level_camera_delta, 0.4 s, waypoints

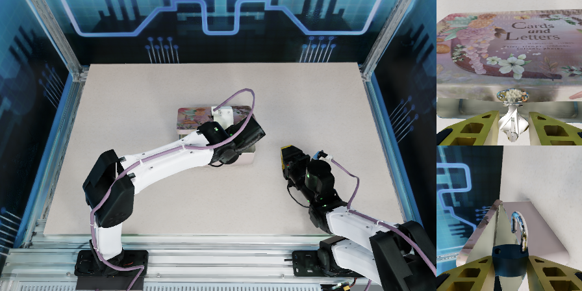R 188 842 463, -34 31 89, 14 95 -28, 23. L -5 795 485, -11 75 66, 99 6 9, 23. Camera 967, -1 86 50, 100 1 0

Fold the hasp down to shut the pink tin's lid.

R500500500500500500477 L505534478535496499477
